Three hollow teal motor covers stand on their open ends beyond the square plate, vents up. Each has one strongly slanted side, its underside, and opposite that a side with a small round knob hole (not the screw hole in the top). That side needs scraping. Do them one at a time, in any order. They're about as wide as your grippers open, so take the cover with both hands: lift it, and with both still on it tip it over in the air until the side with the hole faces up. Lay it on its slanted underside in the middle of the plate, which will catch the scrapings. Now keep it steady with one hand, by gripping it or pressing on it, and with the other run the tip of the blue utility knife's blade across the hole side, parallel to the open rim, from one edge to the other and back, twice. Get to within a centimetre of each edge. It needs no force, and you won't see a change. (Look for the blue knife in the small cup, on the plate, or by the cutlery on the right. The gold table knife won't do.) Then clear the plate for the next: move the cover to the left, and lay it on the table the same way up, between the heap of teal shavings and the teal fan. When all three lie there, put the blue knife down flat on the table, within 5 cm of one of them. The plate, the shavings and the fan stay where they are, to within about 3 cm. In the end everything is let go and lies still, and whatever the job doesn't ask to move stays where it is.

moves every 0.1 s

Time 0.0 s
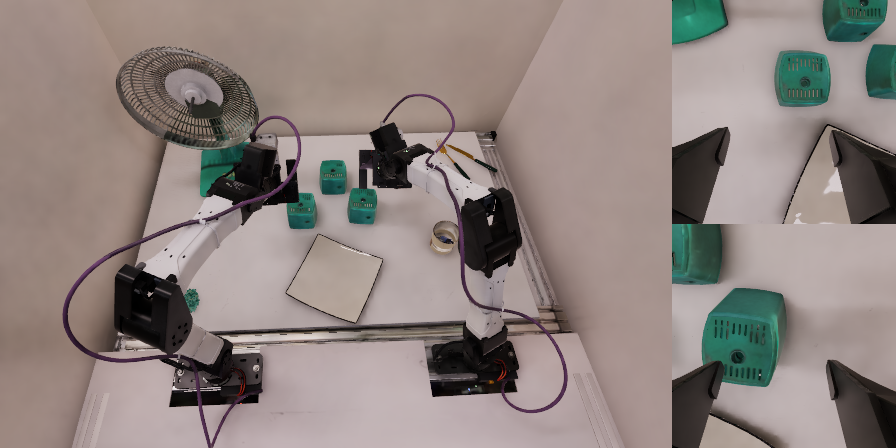C557 R529711420492579560600505506083 L460688397507565576600490500082

R498500499499496504500 L507498505507500500500
R496501499498492508500 L513497511513500500500
R497501498497489512500 L525502513520500499500
R499497500497487515500 L536500515525500499500
R498491502500488515500 L533493515526500498500
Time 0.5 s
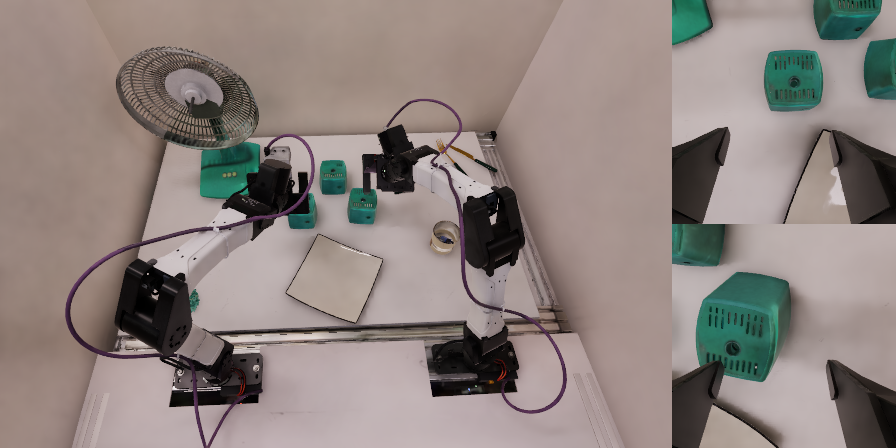C557 R531715418481583553598514512083 L468697396508559581600493495082

R497486503501487515500 L533490516525498496500
R496483502502487515500 L532491517524497496500
R496480501502486516500 L535499515522497497500
R499481502503486516476 L538509511519497498500
R500481501503486516476 L538511508518497498500
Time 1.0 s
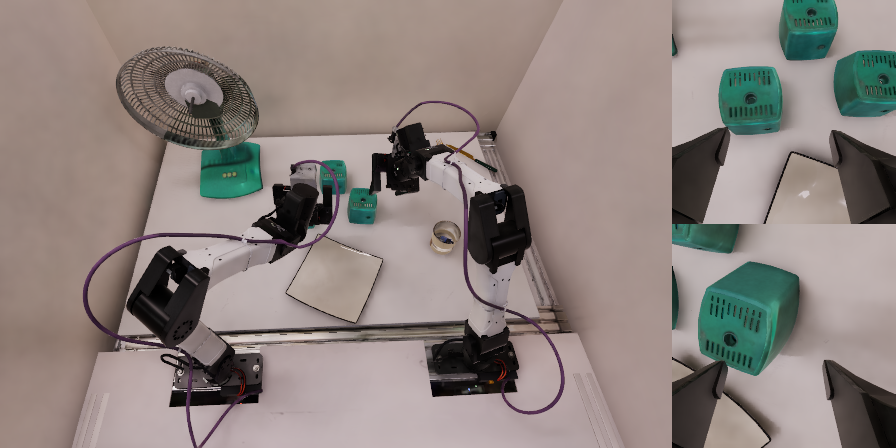C557 R533716418464582545593530521068 L482703398510543590599494491082

R500481501503486516482 L536508508518496497500
R497481501504489513500 L523497508515496497500
R496484501504488513466 L524497507515496497500
R497488501503488513466 L526499505515496497500
R499490501502487514475 L532507503515496497500
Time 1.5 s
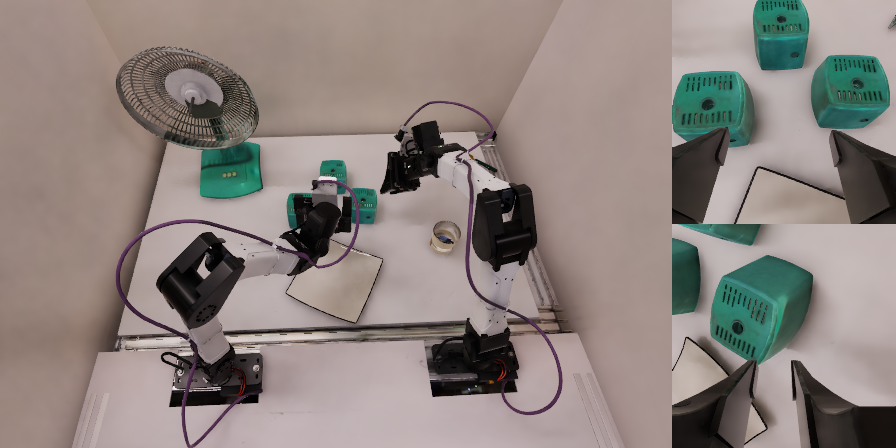C557 R534714418449576539586543529026 L494709398510530595600496491082

R502497502501487515479 L537515498514497499500
R502503502500486515481 L537513497515496499500
R499508501500486515487 L536507499516495498500
R497511502500485516496 L537503503518495498500
R496510503501486516500 L538498508519495498500
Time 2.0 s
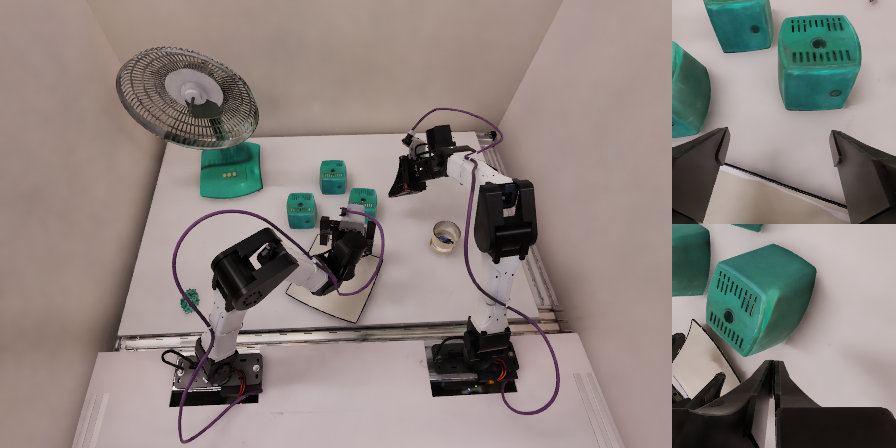C557 R538719418435570529575556535000 L508724394510521597599504490082

R496509504501486516500 L536493510519495497500
R495510505502487516500 L524489515515495496500
R493508507503487516500 L513486519510496495500
R492504507503488515500 L506483521507497495500
R492498509505490513500 L504484520505497495500
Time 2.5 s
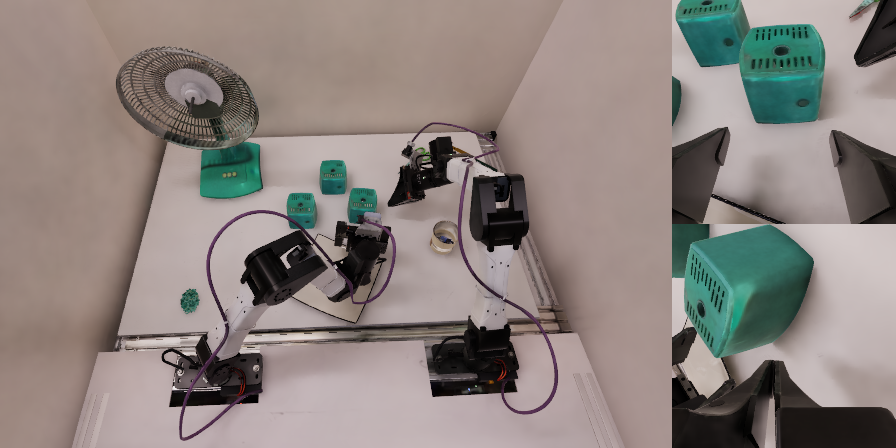C557 R538729417423562518563568538000 L516726397508510599599505491082

R491495508505491512500 L502489520504498496500
R491493506504492512500 L502494518503498497500
R491493507504493511500 L503495516503499498500
R491495506503493511500 L503494516503499498500
R492495506502493510500 L504493516503500498500
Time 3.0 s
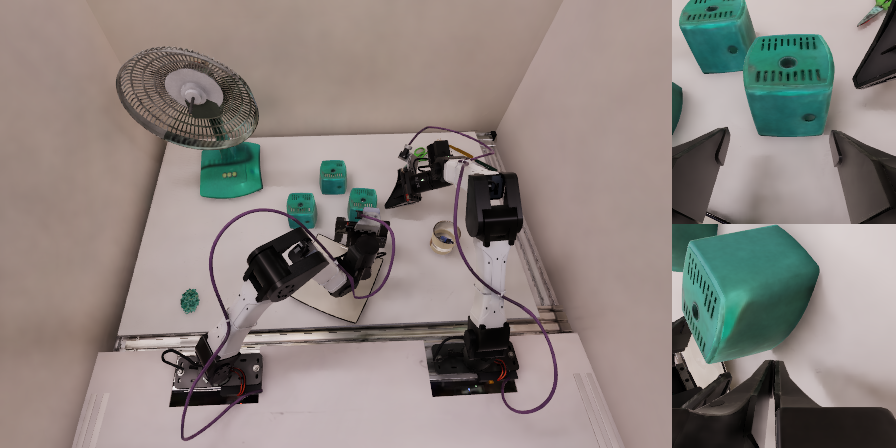C557 R536732418418555513555572541000 L516727401506509599600505494082

R492494507502493510500 L504492517503500497500
R493493505502494509500 L505492515503500497500
R495491502502495508500 L505492512502500497500
R496489501502497507500 L505491509502501497500
R497488503503497506500 L505491508502501497500
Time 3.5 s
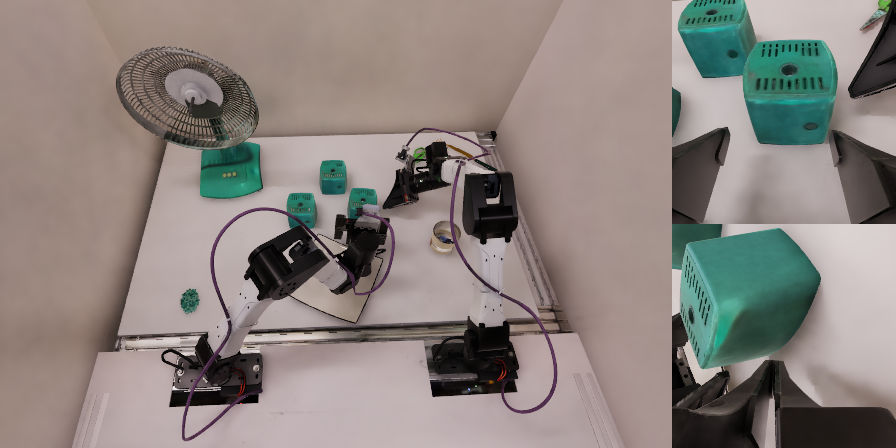C557 R534734418415552510551575543000 L516727404506509599600505494082

R497488503503498506500 L504492508502501497500
R497488503503498506500 L504492508502500498500
R498490504502498505500 L503493507
R499492504502498503500 L502495504
R499494504
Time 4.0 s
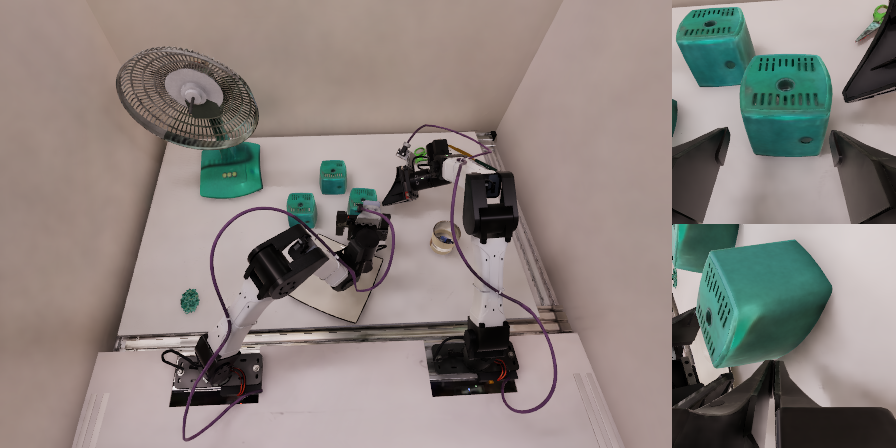C557 R534730420413548510546576546000 L517724406506507600600502494082

hold
R500504496
R500505497
R500504498
R500502499
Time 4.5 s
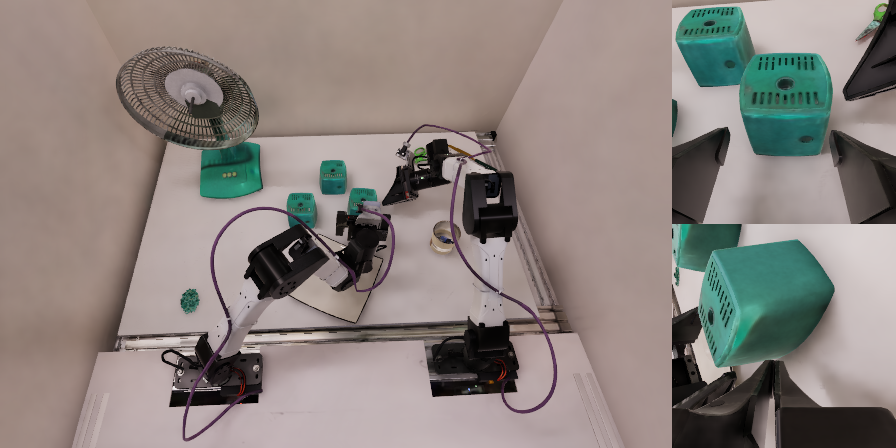C557 R534731419412547508546576545000 L517725406506507600600503494082

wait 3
R498501500 L501501499500500499500
R496502500 L502502499
R493504500 L503502498500501498500
R491506500501502499500 L503503498500501497500
R491506500 L504502503500501497500
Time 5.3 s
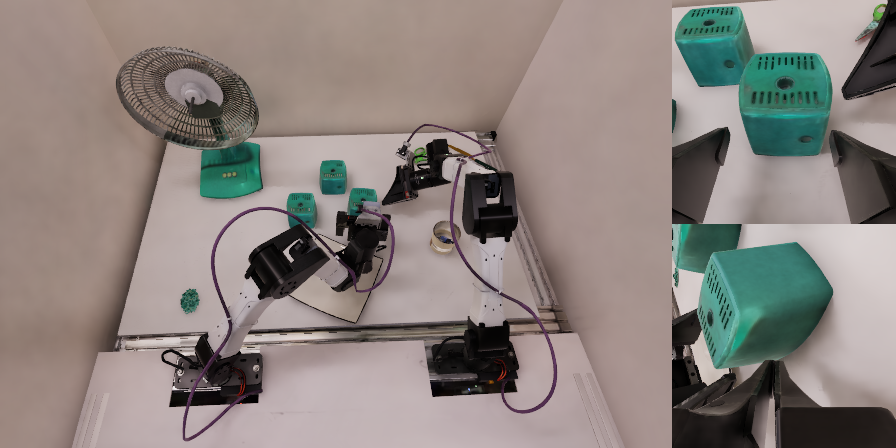C557 R533731420412547509546576546000 L517725406506507600600502494082

R492506498 L504502507
R494503498 L504502510
R496501498 L503500509
R496502498 L501499510
R496502497 L501500509
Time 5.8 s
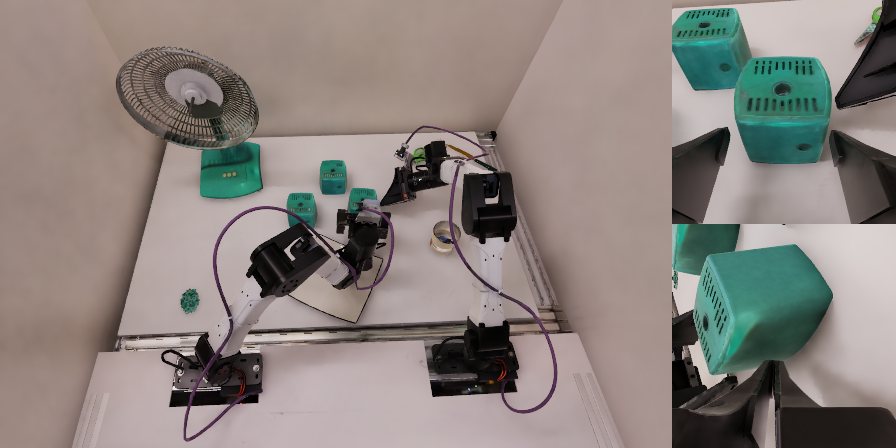C557 R532732419412547510546576546000 L517725408507506600600502493082

R497501498 L502501510
R498499499 L502502511
R499496501 L502502509
R501495502 L502502506
R501494502 L501503502
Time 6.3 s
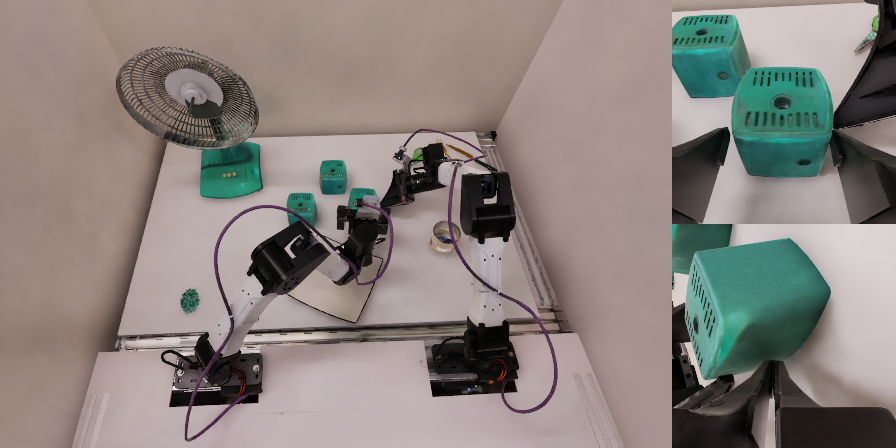C557 R531734419413548509547576544000 L518725411507505600600500493082

R500493501 L502503501
R500493501 L501503501
R500494501 L501503501
R500496500 L501503501
L501502501
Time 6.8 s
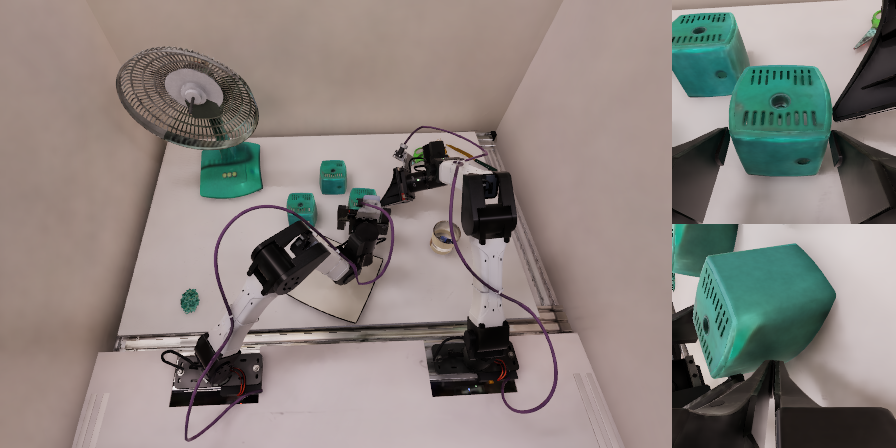C557 R531732419413548511547576545000 L518725411507506600600501493082

hold
hold
hold
hold
hold
hold
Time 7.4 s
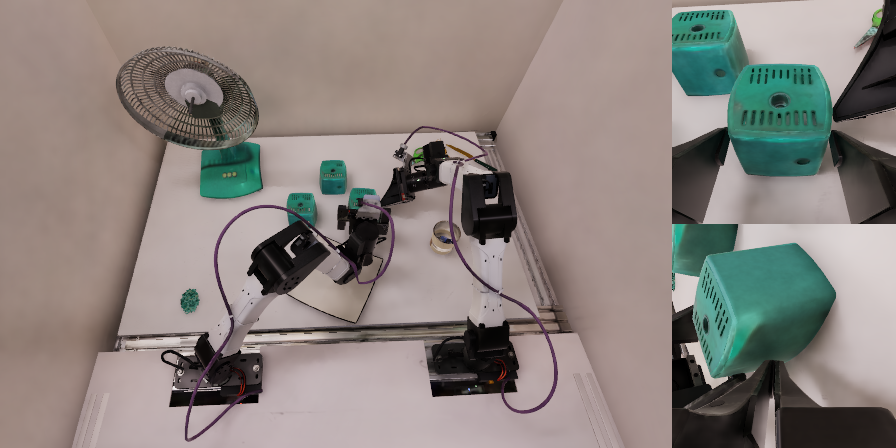C557 R531732419413548510547576545000 L518726411507507600600500493082

L500499500501500500473
L499499500501499500473
L500499500500500500477
L500499500500500500477
L500499500500500500477
R490501501
R480501502499499501500
R480486502500499500500 L498488497
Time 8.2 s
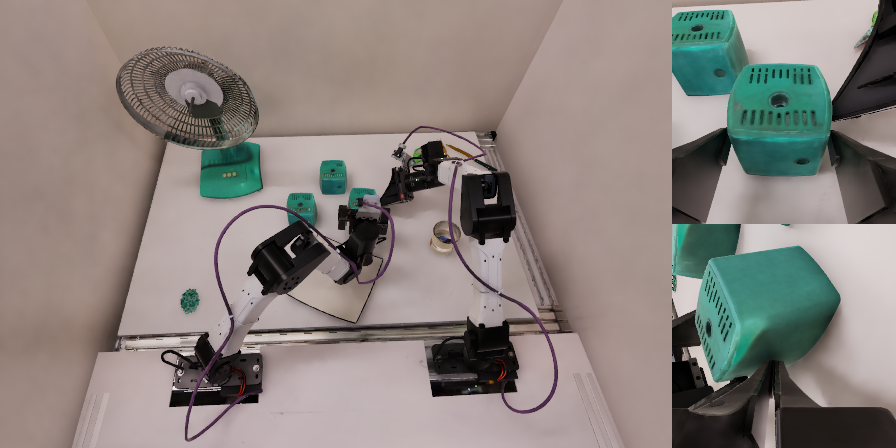C557 R530732419413548510547576545000 L518726411506507600600500493078

R484472502501500500500 L496476495500499500490
R487463494500500500500 L497467484499500501490
R487454486500500500500 L496459474497501502490
R486455483 L495454472495500501490
R488464481500499499500 L497454474493498499490
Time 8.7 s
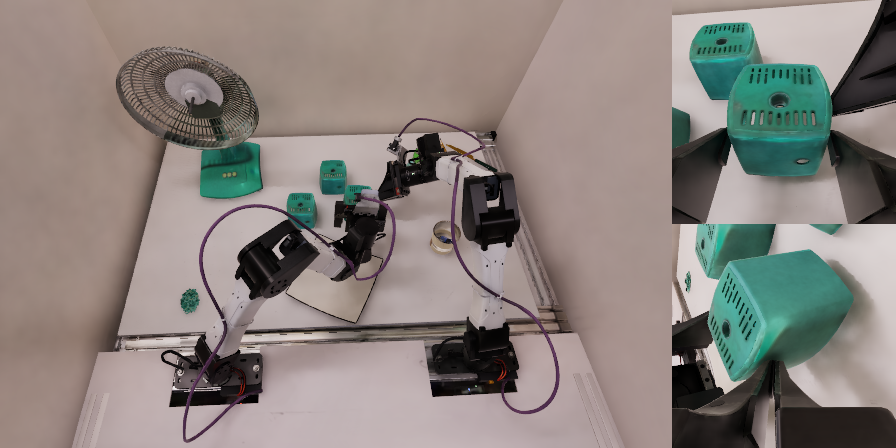C557 R525720416413548511547575547000 L514717408503510599600503496078

R490478482497499499500 L499462476491498499490
R489489481495498498500 L499471476489498499490
R489494479495498498500 L499476476488498499490
R489491479495499498500 L498474476488498498490
R488488479497499498500 L497471476489497497490
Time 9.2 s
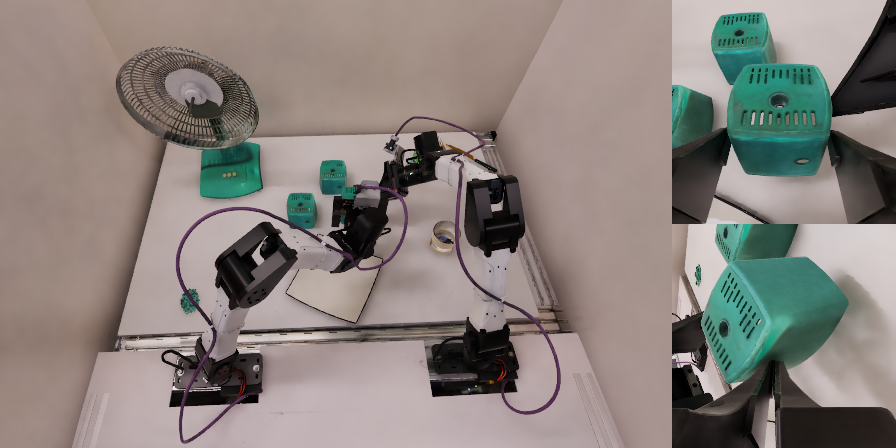C557 R523716410413549508547576545000 L512711403499525597600506500078

R487485479497498498500 L497470475489497496490
R486487479498498499500 L496471475489497496490
R486489478497498499500 L496474474489497496490
R486491476496498499500 L497476472488498495490
R485491478497497499500 L497477471487498495490
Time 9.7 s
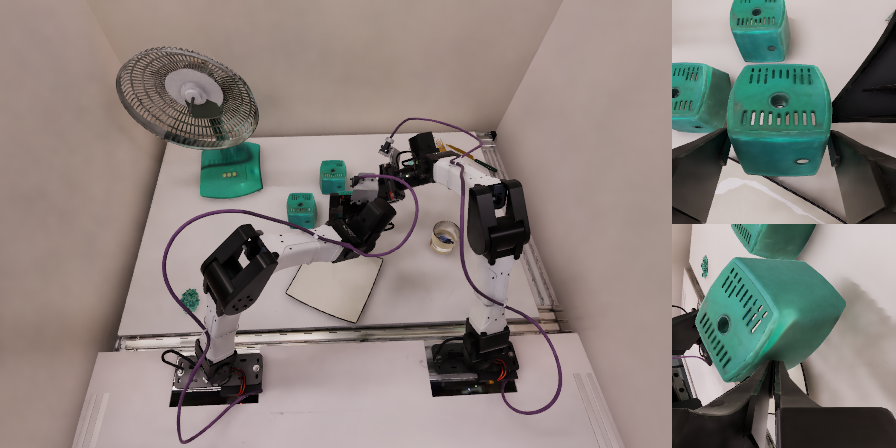C557 R519712403414551505547576545000 L509706397493539592600507505078

R485490478498497499500 L496477471487497494490
R485491477498497499500 L495477470486496493490
R484491476498497499500 L494479469485495493490
R483491476498497499500 L492480469485495493490
R482491475498496500500 L489484470483493493490
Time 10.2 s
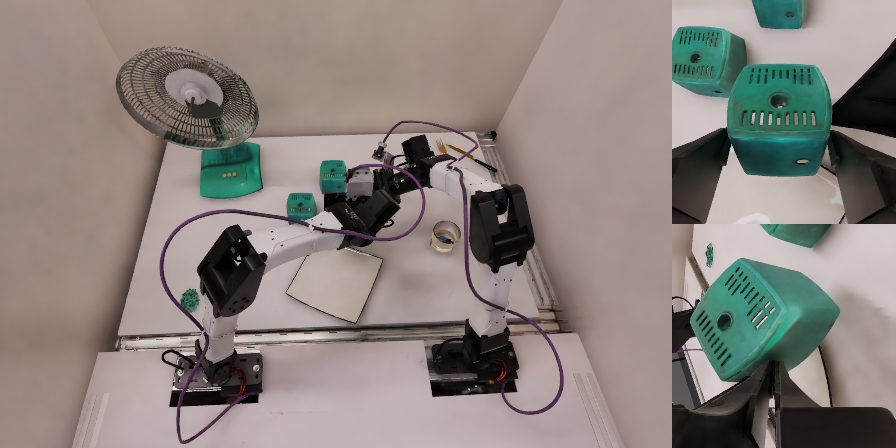C557 R515709395415552502547575546000 L505703390487555582599507511078

R481492474498496500500 L487490470482491494490
R480492472497495500500 L486491470480489493490
R480492471498495499500 L486492470478488492490
R480495470497495499500 L487495470477487491490
R481498468496494498500 L488498470475486490490
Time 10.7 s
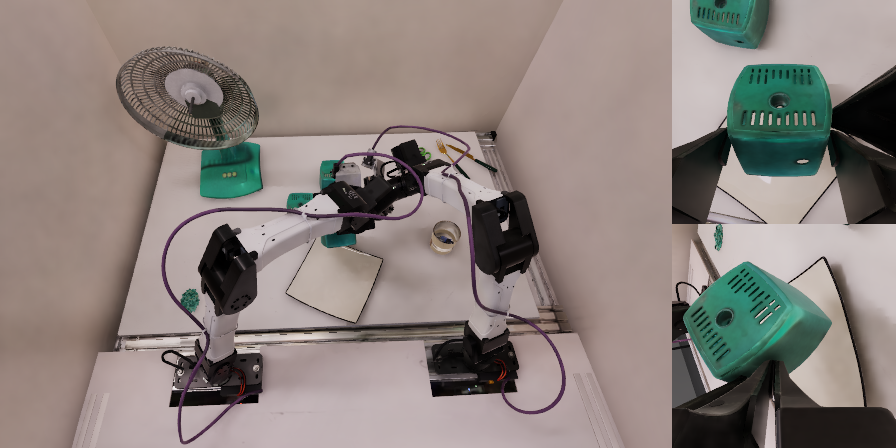C557 R509706385415553496545576547000 L500699380481574564598506521078

R482500469495494498500 L489500471476485489490
R483500470495493498500 L490501473476485489490
R485501470495493498500 L492502475476485488490
R486502471494493499500 L494503477477485487490
R487504474494492499500 L496504480478484486490
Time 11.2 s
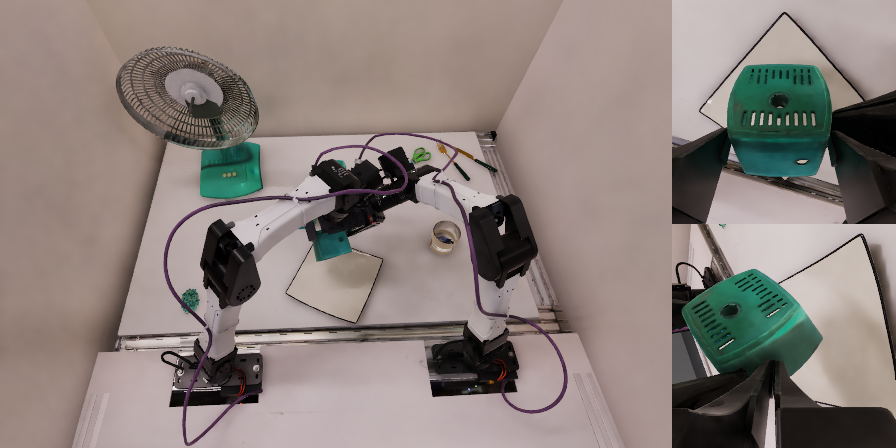C557 R504707377417554488543576548000 L494699373482591536593504537078

R487506477493491499500 L498505482478484486490
R488506480493490500500 L498510483478483486490
R488507483494490500500 L498514483478483487490
R488508486494489501500 L501515488480483485490
R489509487494488501500 L504516491481483483490
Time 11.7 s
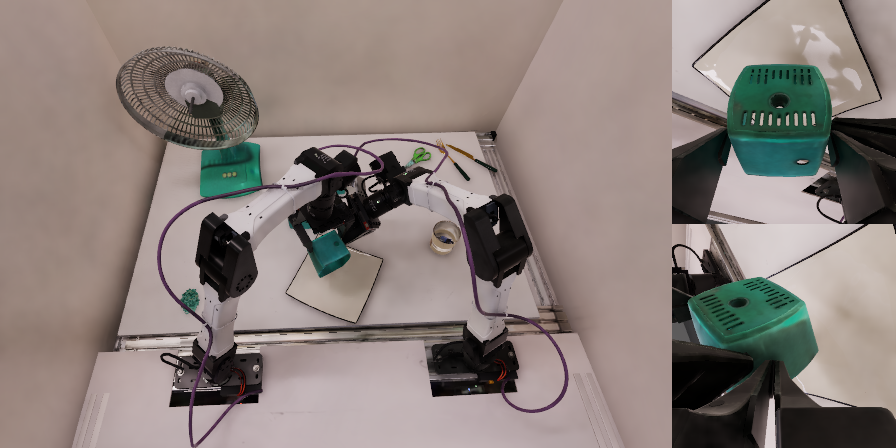C557 R502709372419556481542577548000 L491703369491599509584503554078

R491511488494487502500 L505517493482483482490
R493511489494486502500 L507516495483483481490
R495512491494487502500 L508516497484483481490
R495512493494487502500 L508515498485483480490
R497514494494487502500 L507516499485483480490
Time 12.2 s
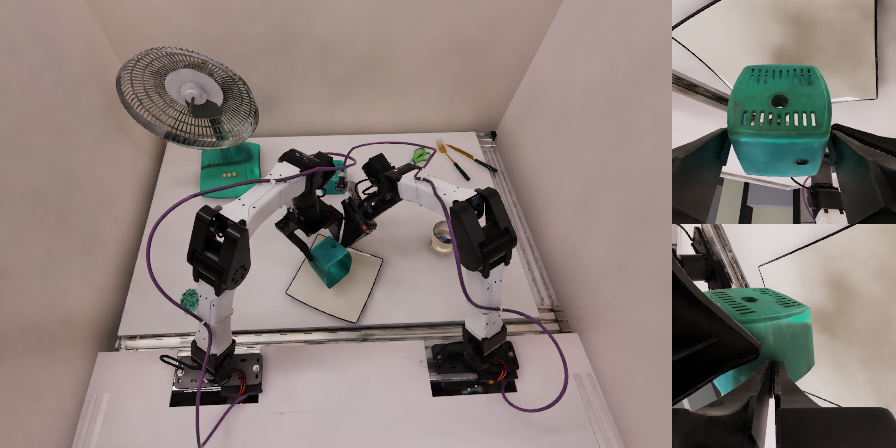C557 R501713371423557471538577551000 L489710367510599487572502570078

R498515495494487502500 L507515500486483481490
R498511494494490503500 L508509499490487485490
R500510496494491502500 L509506499493490487490
R502509497494493502500 L510505498495492489490
R502509500494494502500 L509505499496493490490
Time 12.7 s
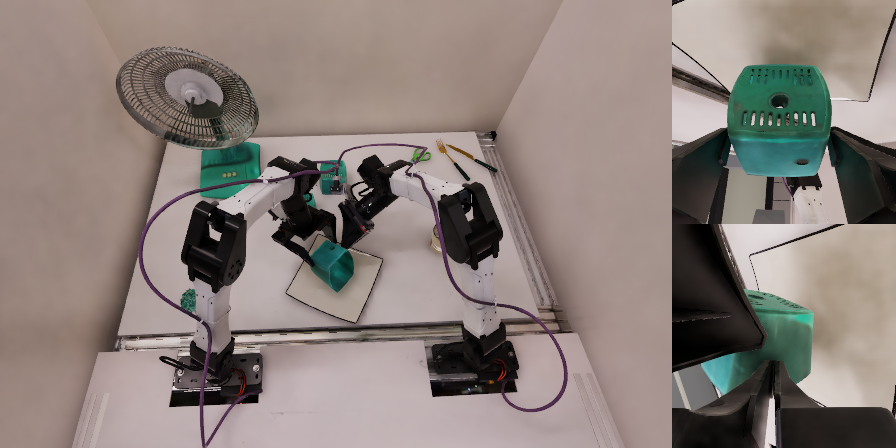C557 R502717372426557464533577554000 L489715367524595478563502578078

R502509501494495502500 L508505500496493491490
R502508501494496502500 L507504499496493491490
R502509502494496502500 L506504498495493492490
R502510502494496502500 L505505497495494492490
R502507501494497502500 L504502496495495494490
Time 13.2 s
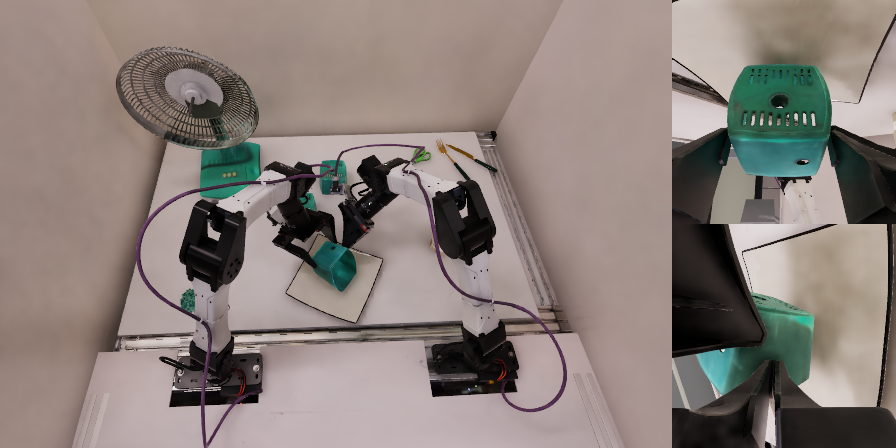C557 R502720374427556461531578555000 L490718368531593478558500581078

R501505500494498502500 L504500495496496495490
R501503498495498501500 L504498494496497496490
R499503498495498501500 L503499494496497496490
R499503498495499501500 L503499494496498497490
R499503499495499501500 L503499494496498497490
